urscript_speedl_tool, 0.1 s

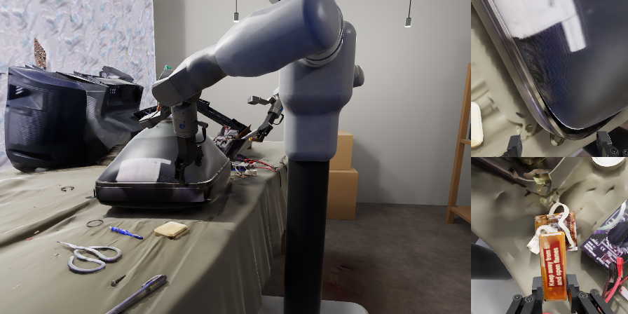R 107 218 1394, -46 72 -52, -51 26 82, 22. L -123 217 820, -3 87 50, 47 -43 77, 72. Camera 359, 0 21 98, 100 0 0

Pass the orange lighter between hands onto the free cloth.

speedl(in_tool([0.159, -0.121, 0.047, 0.33, 0.43, 0.29]), a=5) # right
rq_move(255) # right
speedl(in_tool([0.032, 0.183, -0.021, -0.63, 0.26, -0.10]), a=5) # left
rq_move(0) # left
